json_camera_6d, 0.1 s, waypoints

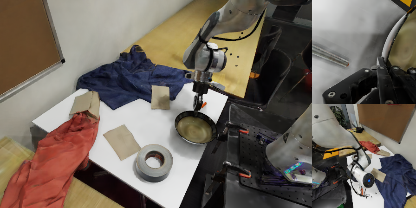R 198 54 960, -15 97 22, -7 21 -98, 4. Camera 731, 9 -72 -69
{"arm": {"position": [0.198, 0.054, 0.960], "rotation": [0.987, 0.158, -0.033, -0.066, 0.208, -0.976], "gripper": 0.004}}

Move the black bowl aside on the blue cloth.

{"arm": {"position": [0.198, 0.054, 0.959], "rotation": [0.988, 0.153, -0.031, -0.064, 0.216, -0.974], "gripper": 0.030}}
